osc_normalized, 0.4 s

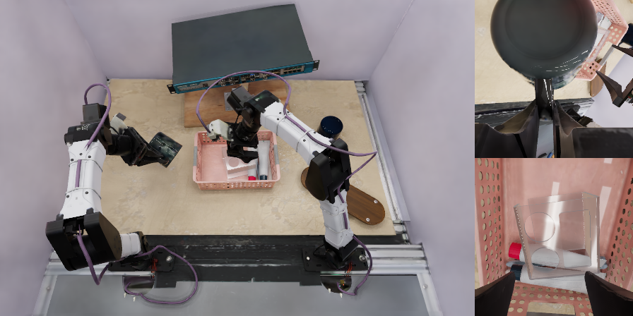R 328 -16 134, -5 34 -94, 99 13 0, 71. L 264 249 209, 39 -47 -79, 50 -61 61, 14. Camera -160 17 970, 48 -1 -88, 0 -100 1

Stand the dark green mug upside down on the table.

[-0.005, -0.001, 0.001, 0.005, 0.000, 0.004, -0.60, 0.040, 0.235, -0.119, 0.238, -0.157, 0.028, 1.00]
